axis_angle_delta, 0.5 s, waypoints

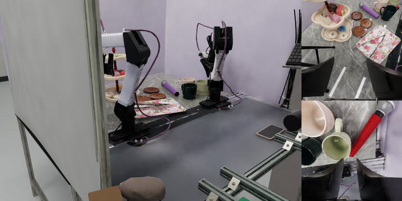R 158 -441 129, 36 -7 -93, -18 -98 0, 36. L 249 270 248, 44 -82 -35, -88 -47 -1, 85. Camera -881 879 583, 73 -58 -36, -62 -78 0

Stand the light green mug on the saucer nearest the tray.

right position: 1.3 -0.2 -1.9; rotation: -0.31 -0.94 0.13 1.1; gripper: 3.6
left position: 0.0 -0.1 0.2; rotation: -0.98 -0.19 -0.01 0.9; gripper: 8.6
